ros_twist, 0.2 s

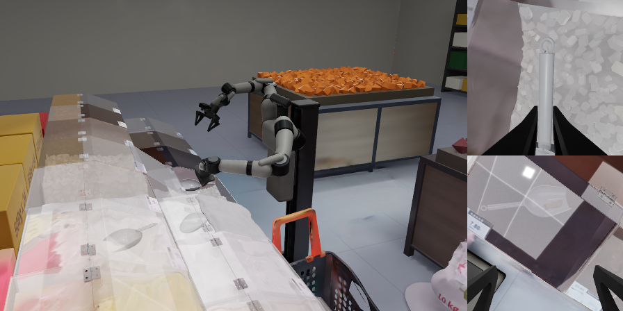R 378 -263 157, 61 20 -77, 53 -82 21, 90. L 473 60 -35, -4 -51 -86, -13 85 -51, 14. Base. Camera 964 1829 778, -32 -88 -34, -94 34 0

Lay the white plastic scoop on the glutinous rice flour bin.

right_twist: {linear: {x: 0.000, y: 0.000, z: 0.000}, angular: {x: 0.00, y: 0.00, z: 0.00}}
right_gripper: {position: 0.089}
left_twist: {linear: {x: -0.118, y: 0.023, z: 0.140}, angular: {x: -0.01, y: 0.02, z: -0.05}}
left_gripper: {position: 0.000}
cmd_vel: {linear: {x: 0.000, y: 0.000}, angular: {z: 0.00}}
